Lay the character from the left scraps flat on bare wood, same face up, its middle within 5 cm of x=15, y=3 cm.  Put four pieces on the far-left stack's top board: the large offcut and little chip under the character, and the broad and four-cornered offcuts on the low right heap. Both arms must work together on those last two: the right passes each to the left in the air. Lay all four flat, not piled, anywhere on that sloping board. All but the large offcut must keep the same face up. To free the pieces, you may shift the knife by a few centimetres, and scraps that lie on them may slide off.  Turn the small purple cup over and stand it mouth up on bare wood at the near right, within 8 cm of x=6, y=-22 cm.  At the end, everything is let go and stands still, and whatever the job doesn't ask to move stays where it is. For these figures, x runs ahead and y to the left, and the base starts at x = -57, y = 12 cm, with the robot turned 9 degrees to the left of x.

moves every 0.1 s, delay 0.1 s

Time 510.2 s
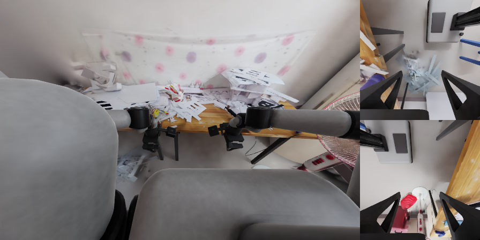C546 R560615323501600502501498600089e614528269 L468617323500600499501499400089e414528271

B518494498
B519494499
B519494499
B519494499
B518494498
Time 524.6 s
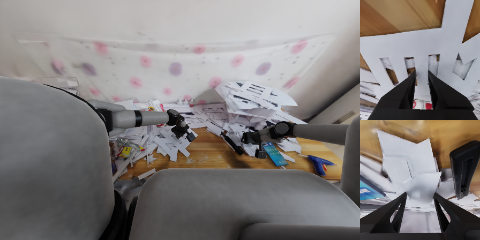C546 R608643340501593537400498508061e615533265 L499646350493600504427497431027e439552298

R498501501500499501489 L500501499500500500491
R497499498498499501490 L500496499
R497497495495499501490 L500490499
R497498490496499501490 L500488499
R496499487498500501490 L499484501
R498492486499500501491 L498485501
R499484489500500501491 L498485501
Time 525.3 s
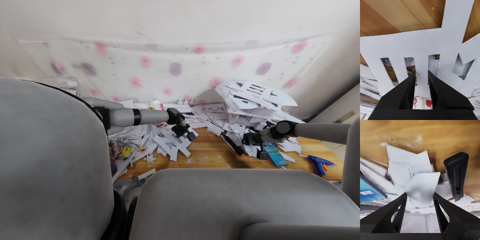C546 R607642336499595532400497507059e615531264 L499643350494600504426498432027e439550298

R502481495 L498490501
R502485498 L498494501
R500491497 L498497501
R499494497 L499497500
R500494498 L500497501
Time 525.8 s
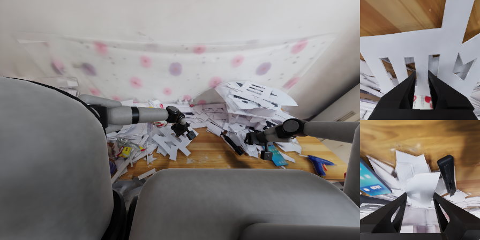C546 R607636333499595533400496507059e615526260 L499640349493600503427497432027e438548298

R501494499 L500498501
R501494499
R500494498
R500497498
hold
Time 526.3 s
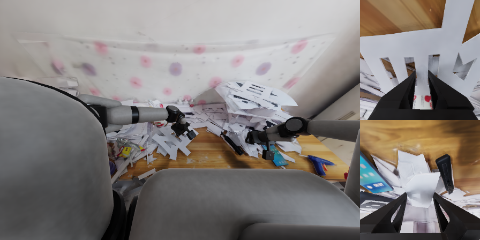C546 R607633333499595533400496507059e615524259 L499640350493600503427497432027e438548298

hold
hold
hold
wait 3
L509501495
L519502490499499499490
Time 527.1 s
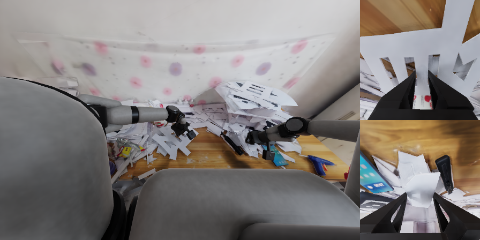C546 R607633332499595532400496507059e615524259 L499639350493600504428497431027e438548298

L529503485
L534505481499500498490
L534507479498500498490
L533507480498500498490
L532506481
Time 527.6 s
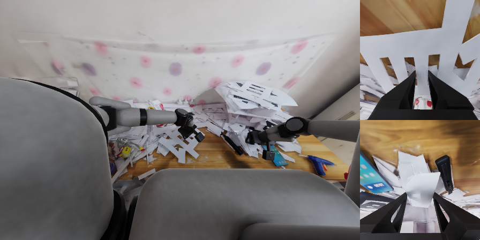C546 R607633332499595532400496507059e615524259 L511640344495600503430498429027e443551300

L533505480499500498490
L533505481
L533505482499500498490
L533505482
L532505482499500498490
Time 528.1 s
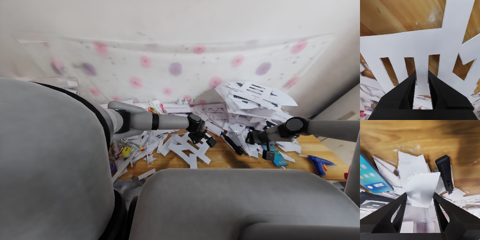C546 R607633332499595532400496507059e615524259 L526641336498600501432499427027e451557302

L531507482499499498490
L530508483
L525513486
L521517489500501499490
L510517494
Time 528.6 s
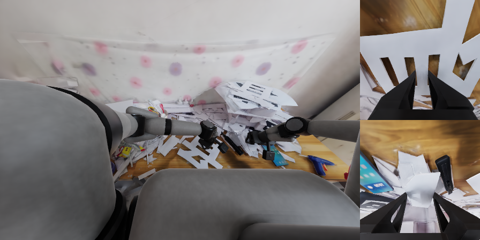C546 R607633332499595532400496507059e615524259 L540645329500600499433499426027e460562303

L504515497
L502509501
L503504500
L502503499501501500514
L502503499501501500512
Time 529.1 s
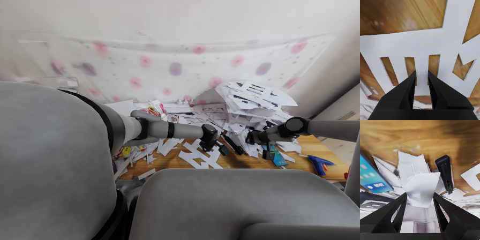C546 R607633332499595532400496507059e615524259 L540649328500600498433499425028e462565303

L502503499501501500509
L502503499
L501503499
L501502499
L500492499
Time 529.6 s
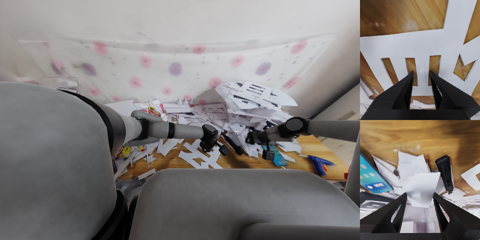C546 R607633332499595532400496507059e615524259 L541649328500600499433499426037e462565303

L500482499
L500475499
L499472501
L497483501
L498492502
L498498500
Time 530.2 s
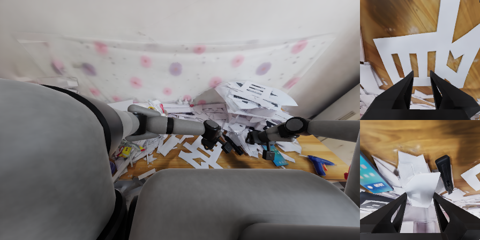C546 R607633332499595532400496507059e615524259 L542640328500600500432500427037e461561304

L498499499
L499499499
hold
hold
hold
hold
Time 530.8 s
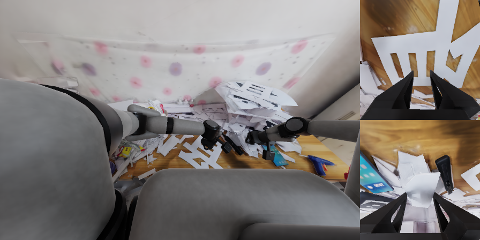C546 R607633332499595532400496507059e615524259 L541640327500600499433499426037e461561304

B501504500
B502508500
B503513500
B504517500
B505518500
B505518500
B505518500
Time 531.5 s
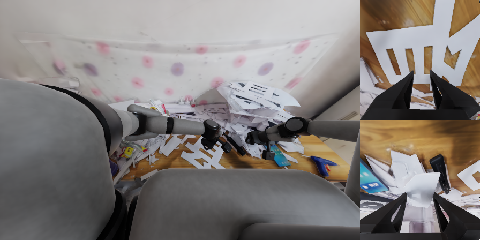C545 R608630331499595532400496507059e616521257 L543637326500600499433499426037e462558303

B504518500
B504519500
B504519500
B504519500
B504519500
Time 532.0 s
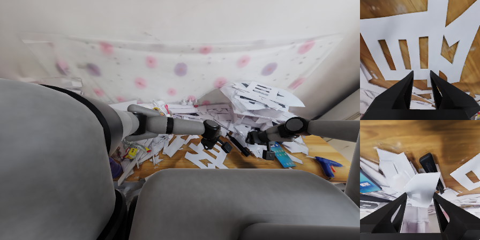C545 R608632334499595532400496507059e616523260 L542638329500600499433499426037e462559306

B504518500
B505518500
B505518500
B505518500
B504519500
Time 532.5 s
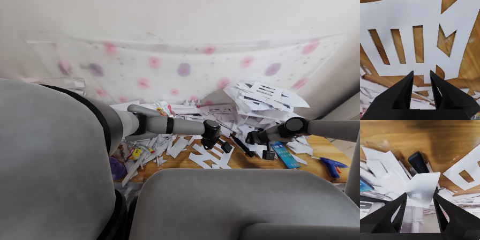C546 R607632334499595532400496507059e616523260 L542639328500600499433499426037e462559305

B504519500
B504519500
B504518500
B503513500
B503509500
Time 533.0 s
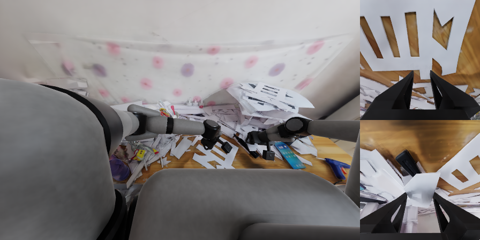C545 R606628335499595532400496507059e614519261 L540634330500600499433499426037e460555307

hold
hold
hold
L495499502500506500505
L490498503500513500505
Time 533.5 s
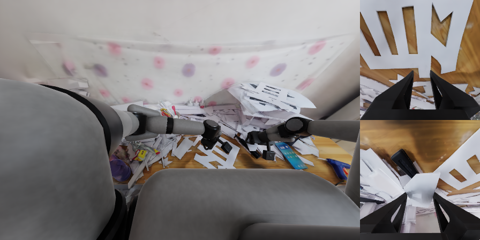C545 R606630329499595532400496508059e614521256 L540637324500600499432499427038e459557302

L486497506500518500508
L485496508501519501506
L485496508501519501508
L485496508501519501505
L485497509501519500508
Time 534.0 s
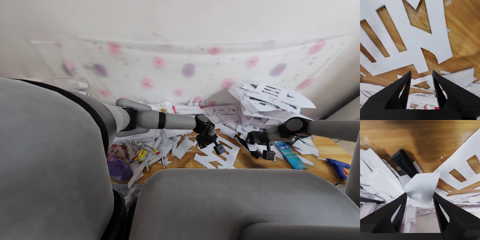C545 R606630329499595532400496508059e614521256 L534636325499600498412498452049e454552301

L484497511502519500506
L484497511502519501508
L485497510502519501506
L486497510502519500508
L485497510501519500506
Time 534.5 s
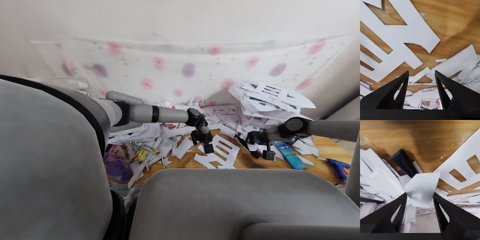C545 R606630329499595532400496508059e614521256 L527634328497600498401497484060e450546301

L486497509501519501508
L487498509501520501506
L489499507501520500508
L489499507501519500506
L490499506501520500508
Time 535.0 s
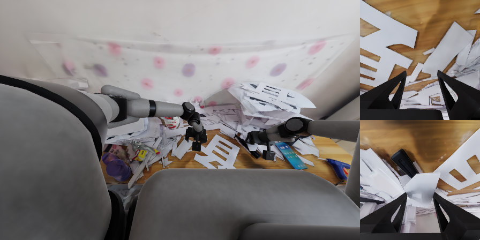C545 R606630329499595532400496508059e614521256 L520634331496600500402496518072e450542302

L490500506501520501505
L490501505501517501500
L492502504500514500500
L492502504500511500500
L493502503500509500500
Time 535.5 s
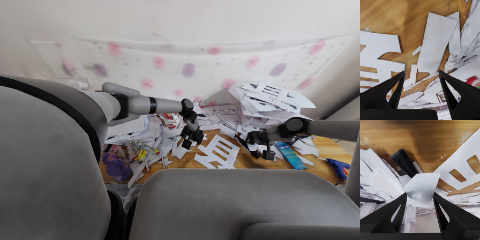C545 R606630329499595532400496508059e614521256 L515634333495600502411495545077e451541302

L497501501500505500500
L497502501500505500500
L497503501500507500500
L496504501500507500500
L497505499499507500500
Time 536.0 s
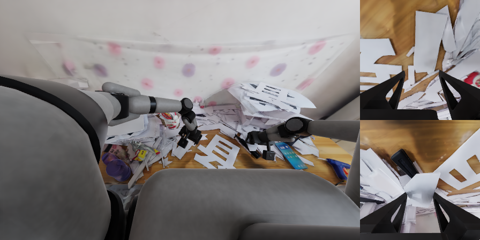C545 R606630329499595532400496508059e614521256 L513635334496600503416495554077e451541302

L497505498499507500500
L498503499499504500500
hold
hold
hold
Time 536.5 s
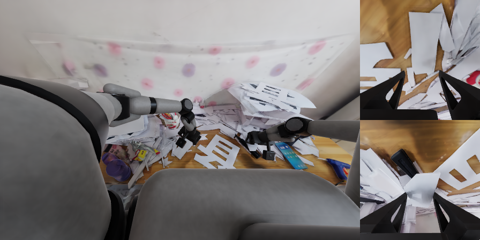C545 R606630329499595532400496508059e614521256 L512636334496600503419495559077e452542302

hold
hold
hold
hold
L496509500499500500500
L493518500497500500500
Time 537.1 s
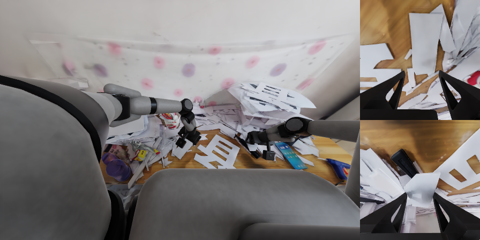C545 R606630329499595532400496508058e614521256 L512637334496600502420495559077e452542302

L492520499497500500500
L496516498
L500512499
L500511499
L500507500
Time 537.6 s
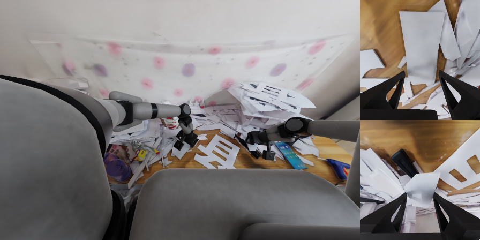C545 R606630329499595532400496508058e614521256 L509644334496600500420497560077e453547302

L501502500
L501500501500499500478
L501500501500499500478
L500500500500500500488
L501500500500500500490
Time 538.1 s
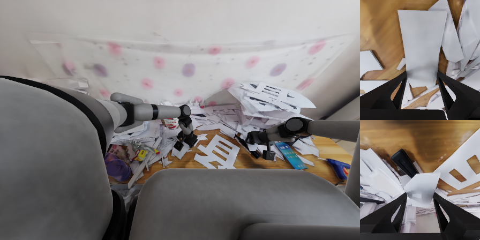C545 R606630329499595532400496508058e614521256 L509646334496600499420497560067e453548302

L500500500500500500490
L500500500500500500490
L498500498
L496499496
L496496494
L496494495
L496487498
L497480501
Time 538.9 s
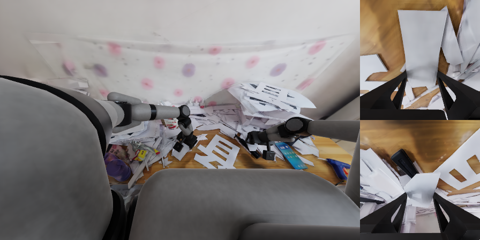C545 R606630329499595532400496508058e614521256 L509644331497600498420499560067e451547302

L497478501
L497478500
L496487499
L497495501
L497500500
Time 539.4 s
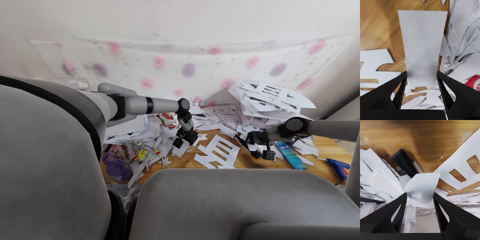C545 R606630329499595532400496508058e614521256 L508636332497600499419498559067e449541301

L498501499
L498501499
L498500499
L498500499
hold
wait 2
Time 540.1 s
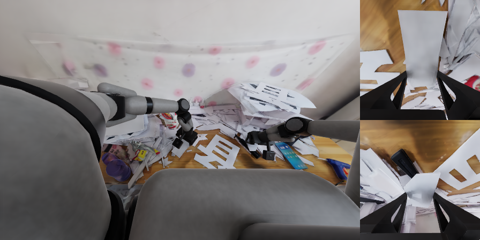C545 R606630329499595532400496508058e614521256 L508636332496600499420498559066e449541301

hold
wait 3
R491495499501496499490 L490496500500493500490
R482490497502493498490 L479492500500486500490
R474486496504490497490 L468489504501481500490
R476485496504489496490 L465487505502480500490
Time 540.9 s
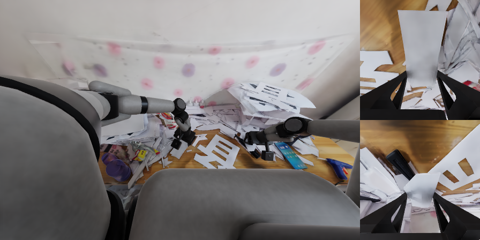C545 R600628328497594534400497501058e614520254 L503634330497600497413499550066e444538299

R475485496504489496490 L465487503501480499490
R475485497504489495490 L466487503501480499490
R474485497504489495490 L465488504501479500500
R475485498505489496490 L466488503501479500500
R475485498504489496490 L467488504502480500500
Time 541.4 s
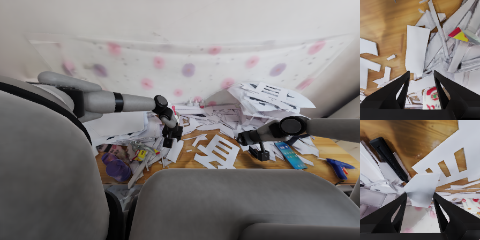C545 R586621327496592540402504481058e613516251 L487628331499600497401500517054e432530291

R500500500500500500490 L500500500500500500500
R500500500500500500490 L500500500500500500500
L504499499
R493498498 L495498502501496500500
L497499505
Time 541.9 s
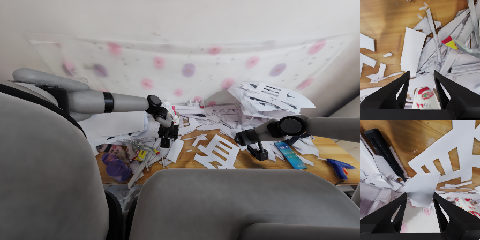C545 R583619326495591541403506476058e613515250 L484626330500600496400500508054e429528287

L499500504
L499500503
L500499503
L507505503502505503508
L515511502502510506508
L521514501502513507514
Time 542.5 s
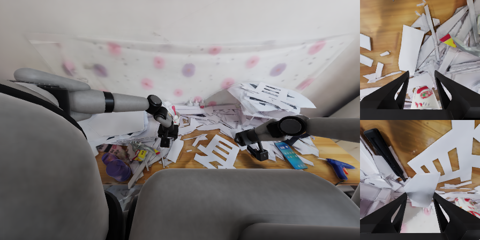C545 R582619326495591541403506475058e613515250 L484627331497600498401497510059e429528288

L520513499502512505510
L514512498502510505506
L509509497501507504500
L507508499500506503508
L506507499500505503508
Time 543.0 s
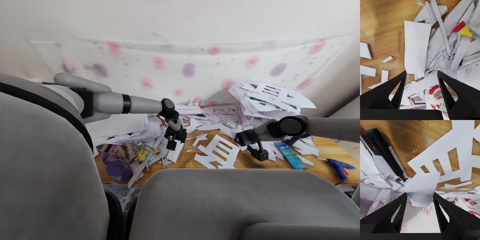C545 R583619326495591541403506475058e613515250 L492632332489599503404488525072e436532294

L505507499501505503505
L505505498501504502500
L504505499500504502500
L504505499500504502500
L504505499500504502500
